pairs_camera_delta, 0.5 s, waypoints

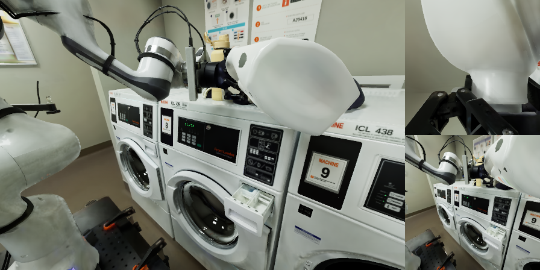R 152 -165 451, 90 13 -42, 6 91 41, 57. Camera 161, -5 -92 -39

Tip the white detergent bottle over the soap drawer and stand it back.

position x=-48 y=-19 z=+21 rotation rx=+4.8 ry=-3.8 rz=-0.1 grip=-40
